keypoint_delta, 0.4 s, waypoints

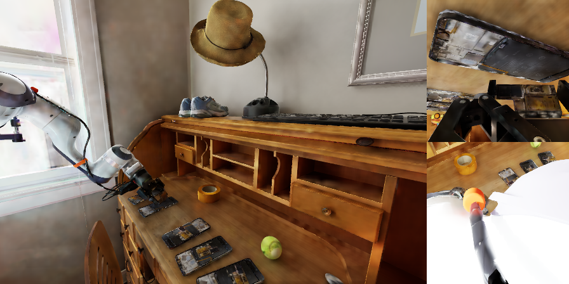R -252 429 775, 70 67 -25, 33 1 95, 69. Camera 638, 0 19 98, 100 0 0

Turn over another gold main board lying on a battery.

R511514503519491533494490456
